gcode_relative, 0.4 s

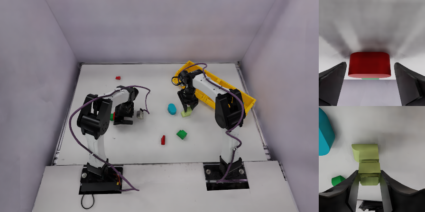R 342 -150 60, 3 1 -100, 28 -96 0, 31. L 318 264 19, -1 27 -96, -100 -2 0, 84. Camera -159 38 931, 51 -2 -86, -2 -100 1

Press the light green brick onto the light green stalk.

T1 G91 G1 X-1.4 Y-0.2 Z-0.6 A-0.3 B0.2 C0.0 S0.0
T2 G91 G1 X0.0 Y0.0 Z0.0 A0.0 B0.0 C0.0 S83.5
